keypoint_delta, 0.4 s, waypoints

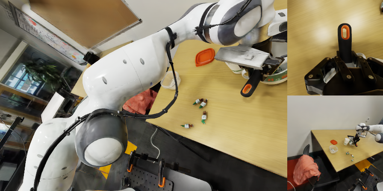R 62 540 360, -17 98 -13, -59 0 80, 36. Camera 636, -54 59 61, 74 67 0

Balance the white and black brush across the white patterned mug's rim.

R500500498512500483487500516
